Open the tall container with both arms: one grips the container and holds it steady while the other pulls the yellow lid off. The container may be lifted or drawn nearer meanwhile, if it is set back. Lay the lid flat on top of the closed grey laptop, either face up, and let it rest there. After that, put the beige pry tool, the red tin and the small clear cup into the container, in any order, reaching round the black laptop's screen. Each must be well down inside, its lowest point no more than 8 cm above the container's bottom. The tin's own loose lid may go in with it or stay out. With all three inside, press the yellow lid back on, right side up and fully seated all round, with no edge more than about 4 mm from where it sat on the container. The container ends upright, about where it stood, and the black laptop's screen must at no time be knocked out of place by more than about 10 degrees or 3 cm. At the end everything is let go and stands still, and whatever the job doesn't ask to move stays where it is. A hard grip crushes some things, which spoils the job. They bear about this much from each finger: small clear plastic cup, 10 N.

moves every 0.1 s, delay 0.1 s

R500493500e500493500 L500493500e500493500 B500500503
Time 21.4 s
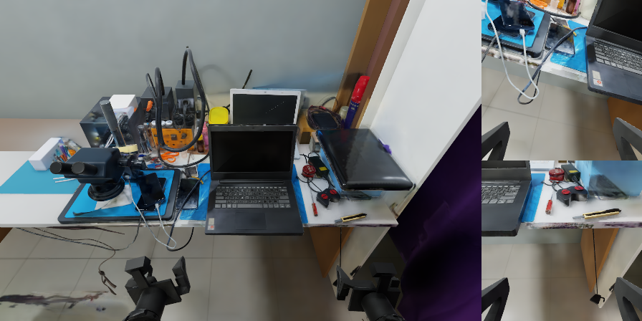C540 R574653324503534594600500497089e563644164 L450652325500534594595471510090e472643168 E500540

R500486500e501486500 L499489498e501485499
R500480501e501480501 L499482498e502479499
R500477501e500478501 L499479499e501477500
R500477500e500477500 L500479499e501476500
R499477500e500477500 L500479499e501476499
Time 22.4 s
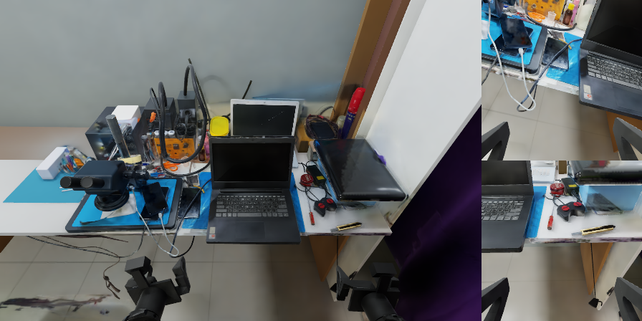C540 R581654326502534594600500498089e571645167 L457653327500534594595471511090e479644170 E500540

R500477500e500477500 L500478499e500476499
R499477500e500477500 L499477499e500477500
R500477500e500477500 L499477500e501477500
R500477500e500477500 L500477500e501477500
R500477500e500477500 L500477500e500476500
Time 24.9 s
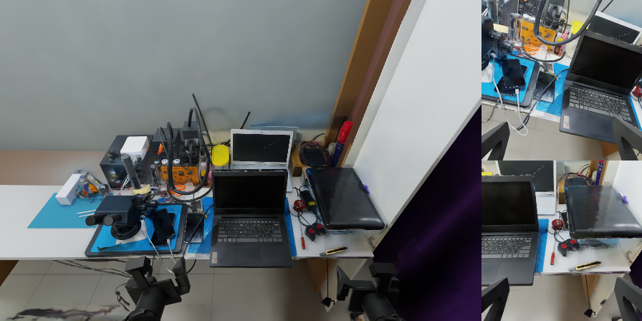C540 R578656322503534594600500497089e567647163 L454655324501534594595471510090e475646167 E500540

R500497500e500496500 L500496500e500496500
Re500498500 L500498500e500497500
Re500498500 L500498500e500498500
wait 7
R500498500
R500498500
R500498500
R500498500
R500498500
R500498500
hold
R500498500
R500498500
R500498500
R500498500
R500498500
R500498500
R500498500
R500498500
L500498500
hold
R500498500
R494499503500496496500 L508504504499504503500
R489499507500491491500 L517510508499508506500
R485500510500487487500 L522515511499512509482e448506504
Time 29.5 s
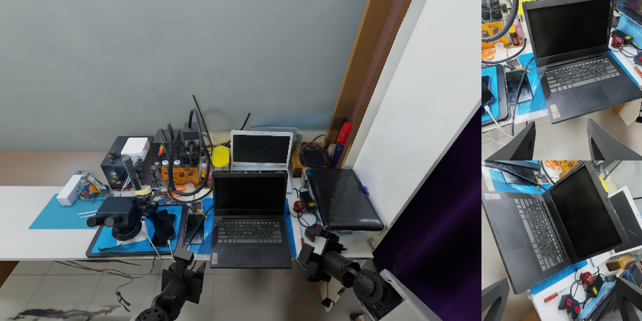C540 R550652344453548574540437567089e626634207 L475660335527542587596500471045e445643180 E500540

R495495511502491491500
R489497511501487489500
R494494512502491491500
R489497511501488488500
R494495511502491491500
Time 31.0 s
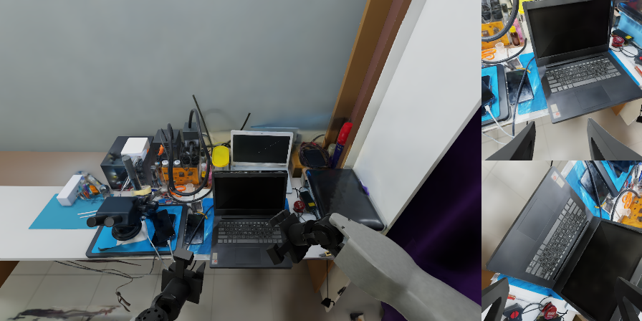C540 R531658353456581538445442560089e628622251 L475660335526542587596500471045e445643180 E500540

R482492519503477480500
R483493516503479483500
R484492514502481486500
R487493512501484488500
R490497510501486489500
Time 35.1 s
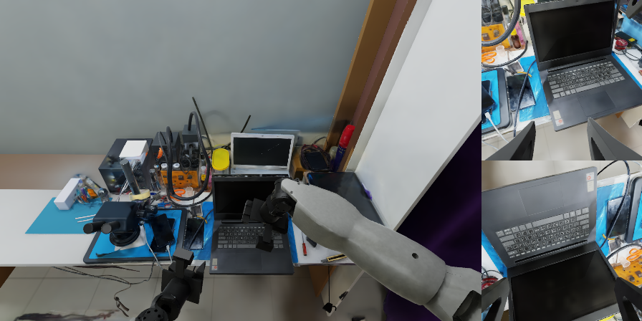C540 R524662360478595522405474515089e618618277 L479665332525542587596500472045e450649177 E500540

B520504501
B519504500
B519505500
B519505501
B520505501
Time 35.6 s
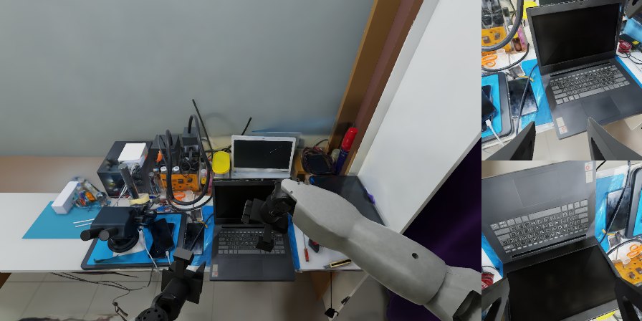C540 R518661362478595523405474516089e611618278 L473665335526542587596500471045e443648180 E500540

B520504501
B520504500
B520504500
B520504500
B520504501
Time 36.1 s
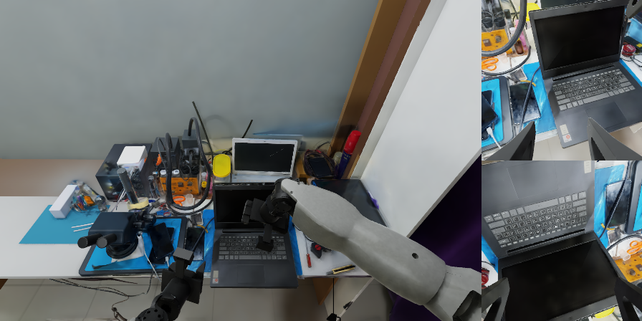C540 R517662362478595522405474516089e611619279 L472666335526542587596500472045e443649180 E500540

B520504501
B520504500
B520504500
B519505501
B519505501
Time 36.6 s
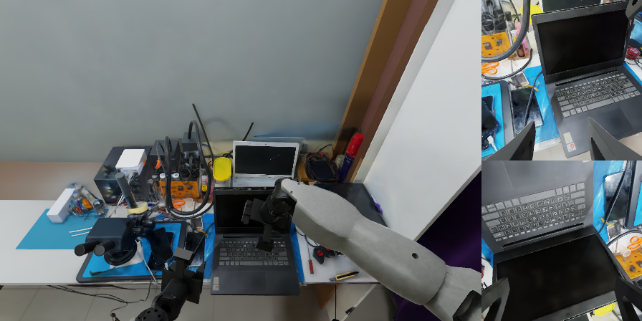C540 R523661365477595522405474514089e618617282 L478664336524542588596500473045e451648181 E500540

B519505501
B520504500
B520504500
B520504501
B520504501
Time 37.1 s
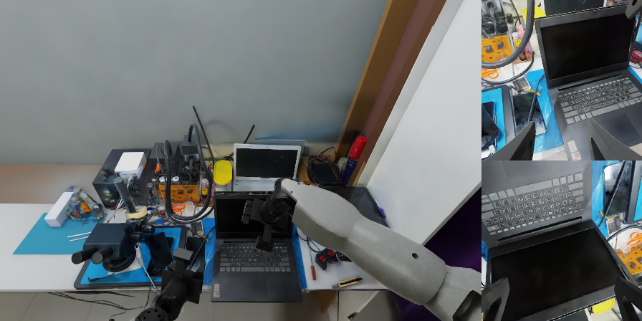C540 R518663361478595522405474516089e611620277 L473667333526542587596500472045e443650178 E500540

B520504501
B520504500
B520504500
B520504501
B519504501
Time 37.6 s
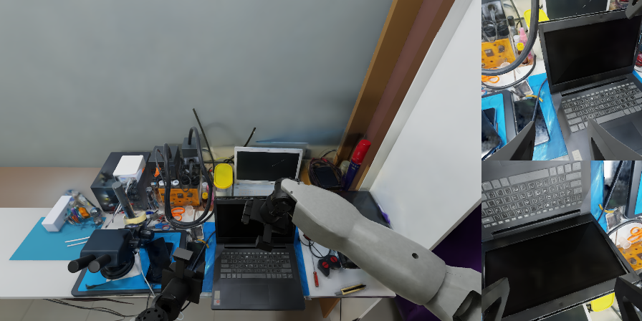C541 R512667362478595523405474517089e605623277 L467670335527542587596500470045e436654180 E500540

B519504500
B519505500
B520505501
B520505501
B520504500
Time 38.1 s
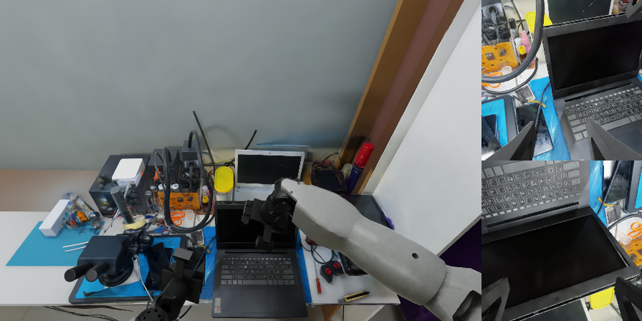C540 R516665361478595522405474516089e610621277 L471668333526542587596500472045e442652178 E500540

B520504501
B520504501
B520504500
B520504500
B520504501
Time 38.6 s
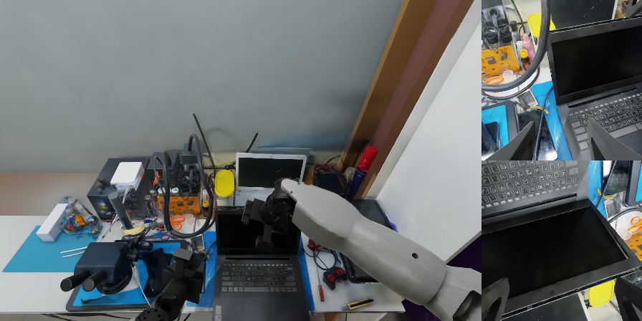C540 R517662361478595523405474516089e610619277 L472665333526542587596500471045e442649179 E500540

B519504501
B519504500
B519504500
B520504501
B520505501
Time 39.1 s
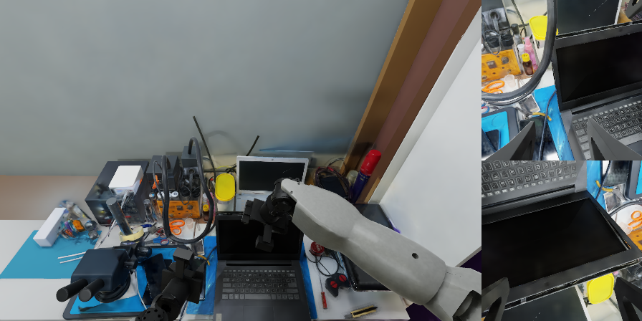C541 R518664358478595523405474517089e611620274 L473667331526542587596500471045e442651176 E500540

B520505501
B520505500
B520504500
B520504500
B520504500
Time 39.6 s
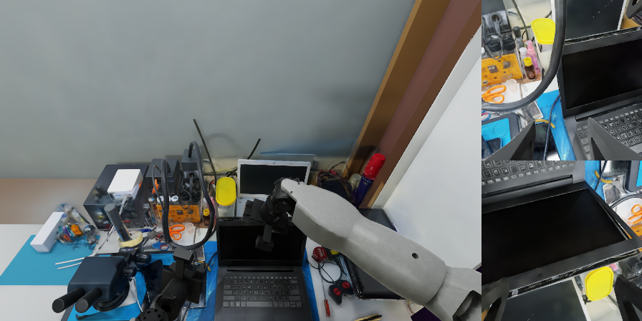C540 R518662362478595522405474516089e612618279 L473665334525542587596500472045e444649179 E500540

B520504501
B520504501
B519504501
B519504500
B519504500
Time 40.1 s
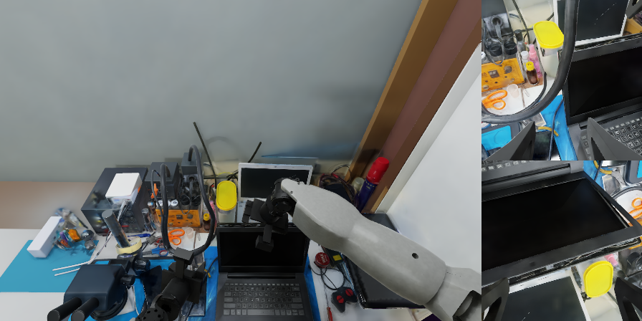C541 R519665362478595523405474516089e613621278 L474668334526542587596500472045e445652179 E500540

B520504501
B520505501
B520505500
B520505500
B520504501
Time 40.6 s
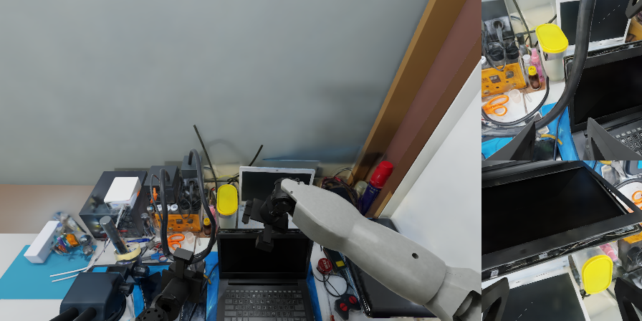C540 R518662358478595523405474516089e612618275 L473665331526542587596500472045e444649176 E500540

B520504501
B520504500
B520504500
B520504501
B519504501
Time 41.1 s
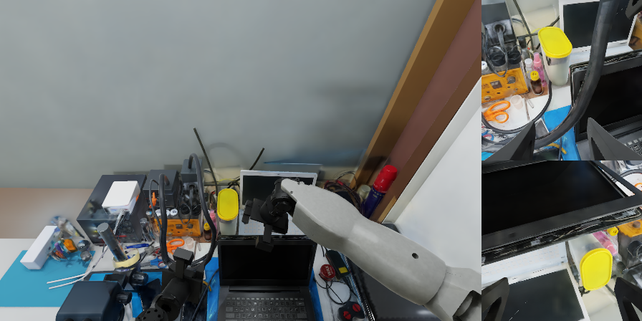C540 R515664363478595523405474516089e609621279 L470668336526542587596500472045e440651181 E500540

B519504501
B519504500
B520504500
B520504500
B520505501
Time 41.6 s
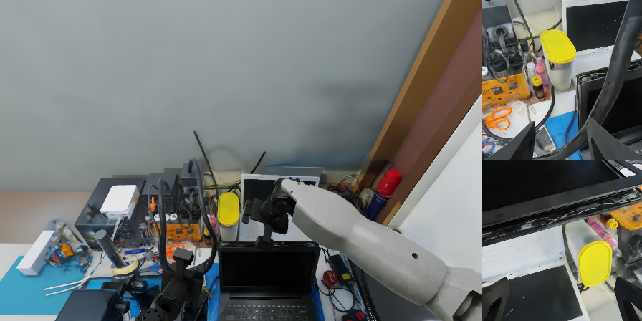C540 R519660362478595522405474516089e613617279 L474664334525542587596500472045e445647179 E500540

B520505501
B520505501
B520504500
B520504500
B520504501
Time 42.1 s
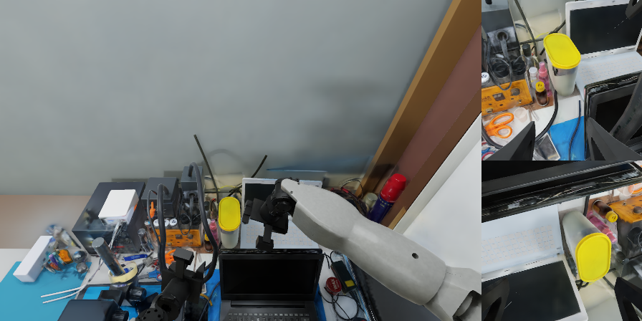C541 R520663362478595522405474515089e614620279 L475667334525542587596500473045e447650178 E500540

B519504501
B519504500
B519504500
B520504501
B520504501
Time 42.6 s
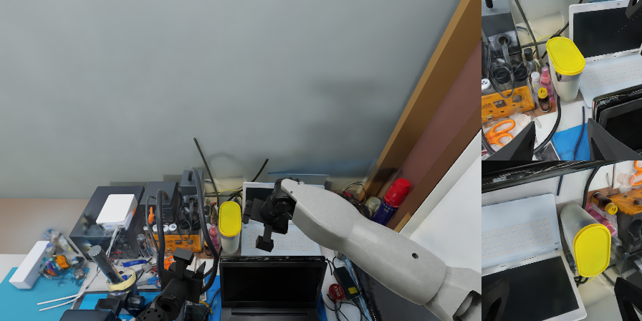C541 R517665359478595522405474516089e611621276 L473668332525542587596500472045e443652177 E500540

B520504501
B520504500
B520505500
B520505501
B520505501
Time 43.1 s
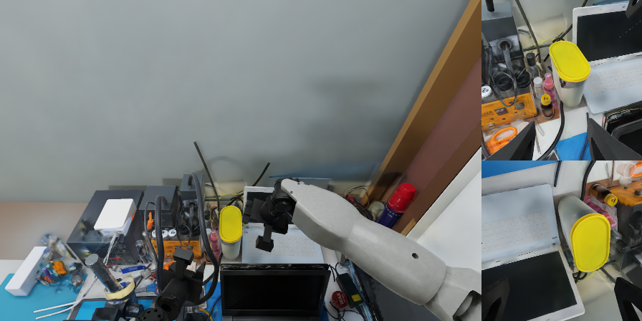C540 R518661359478595523405474516089e611618275 L473665332526542587596500471045e443648177 E500540

B520504500
B520504500
B520504501
B519504501
B519504500
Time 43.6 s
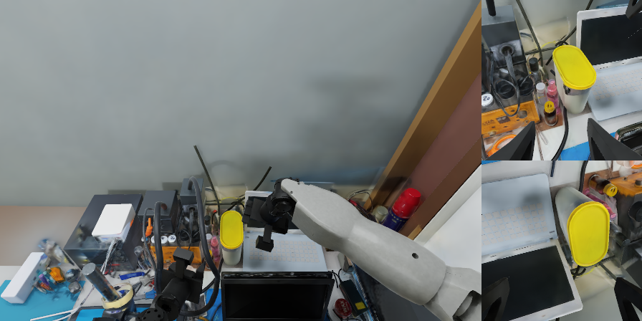C540 R521658366478595523405474516089e614615282 L476662339526542587596500471045e446645184 E500540

B519504500
B515504501
B510503500
B506502500
hold
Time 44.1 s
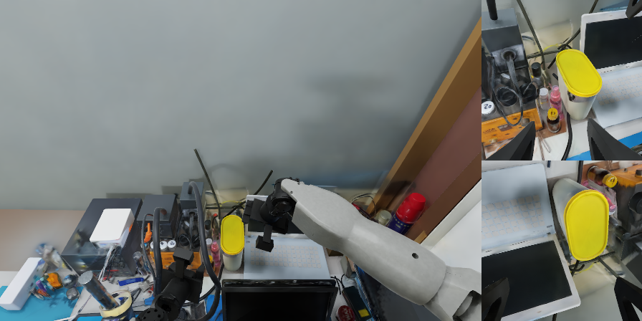C540 R518662360478595523405474518089e610619274 L472666333527542587595500470045e440649179 E500542

hold
E499620
E499620
E500581
E500518
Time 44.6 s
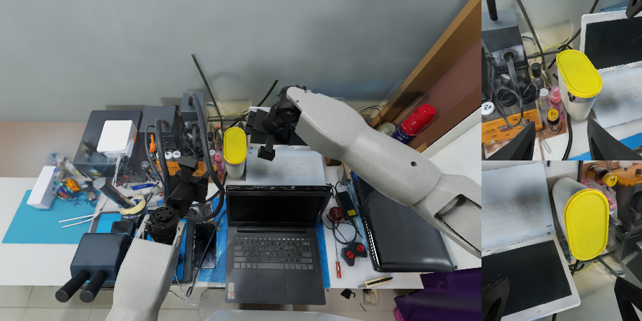C561 R522661359478595523405474516089e615617275 L477664331526542587596500472045e447648176 E500561

hold
hold
R490508498497497497500
R479517497494494493500
R466524496491490491500
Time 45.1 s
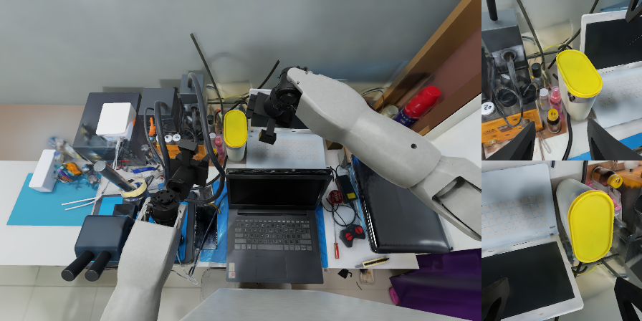C565 R523663358482596520404479515089e613616276 L477663331526542587596500471045e447647176 E500564

R456522495490489492500
R457524497491490491500
R460528498492490491500
R470530497494493494500e460492515
R478528498496495496500e471492512
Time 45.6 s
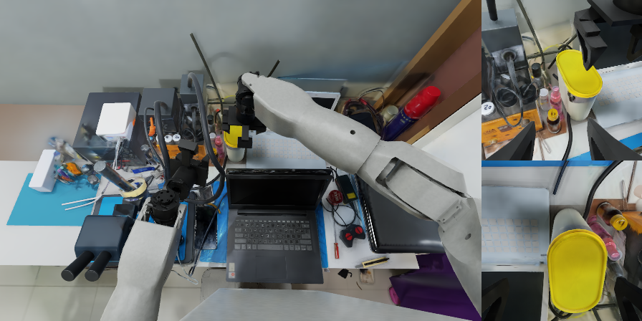C565 R508676357496600504400495502089e593617284 L477663331526542587596500471045e447647176 E500564

R490522501498498498500
R498515506
R499507503
R499502499
R499499499
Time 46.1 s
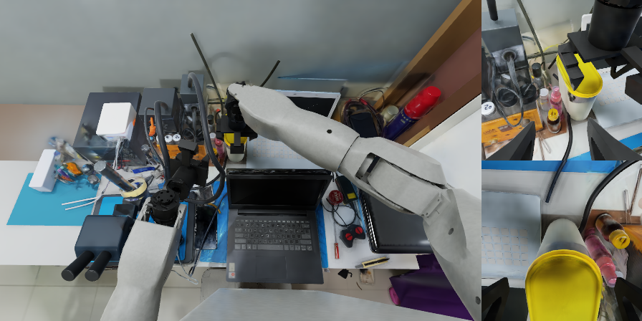C565 R502688356499600500400499498089e584616286 L477663331526542587596500471045e447647176 E500564

R498498499
R498498499
R499498499
R499498499
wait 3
R499506499500499499500
R498513499
R497518499
R499519499
R500513504e494492506
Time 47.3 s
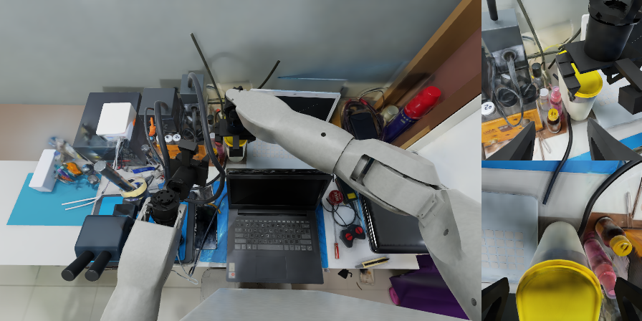C565 R501693356500600500400500497089e582617286 L477663331526542587596500471045e447647176 E500564

R500507509e494488510
R501498513
R499491516
R499494509500500501480
R498497503500500500480
